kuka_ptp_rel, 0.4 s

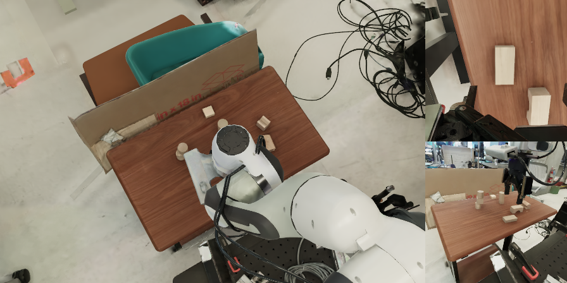R joints -1 10 7 -140 -6 150 109, 483 55 99, 0 -1 -100, 99 -13 0, 88. Camera 246 237 1331, 27 -15 -95, -47 -88 0

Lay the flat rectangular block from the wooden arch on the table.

PTP_REL {A1 0.24, A2 0.21, A3 -0.22, A4 -0.19, A5 -0.39, A6 0.44, A7 0.34}
